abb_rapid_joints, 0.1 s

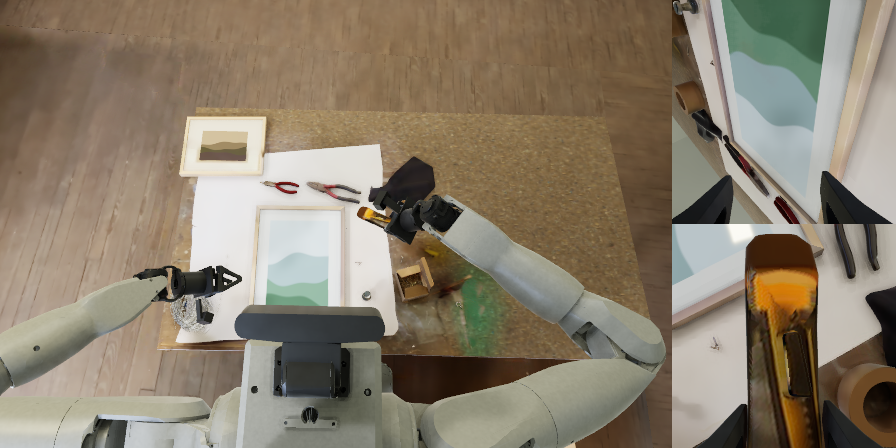R joints -49 -65 68 116 -46 -53 24, 500 -163 177, 21 42 -88, 90 -43 0, 39. L joints 6 89 -49 -123 -58 -25 -3, 341 249 128, 22 -73 -65, -2 66 -75, 46. Camera 75 -28 1284, 35 1 -94, 4 -100 0
T_ROB_R: MoveAbsJ [-49.2,-65.0,68.3,116.3,-46.3,-52.7,23.9], vmax, fine, tool0;
T_ROB_R: g_MoveTo 38.8;
T_ROB_L: MoveAbsJ [6.0,89.2,-48.7,-123.1,-58.0,-25.0,-2.9], vmax, fine, tool0;
T_ROB_L: g_MoveTo 46.3;

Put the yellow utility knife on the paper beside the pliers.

T_ROB_R: MoveAbsJ [-53.7,-60.7,71.4,112.8,-46.1,-53.3,24.7], vmax, fine, tool0;
T_ROB_R: g_MoveTo 0.0;
T_ROB_L: g_MoveTo 46.7;
